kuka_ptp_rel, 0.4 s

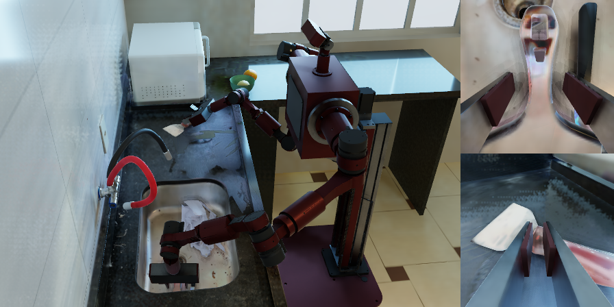R joints 108 -118 -62 -120 -22 64 -17, 496 -420 193, 75 -35 -56, -43 -90 0, 11. L joints 6 54 29 -63 -127 53 85, 563 410 20, -3 -37 -93, -100 9 -1, 58. Camera 502 1559 1351, -9 -82 -56, -99 11 0

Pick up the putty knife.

R: PTP_REL {A1 -0.52, A2 -0.46, A3 -0.39, A4 -0.34, A5 -0.29, A6 -0.26, A7 0.15}
R: GRIP(10.6)
L: GRIP(57.0)
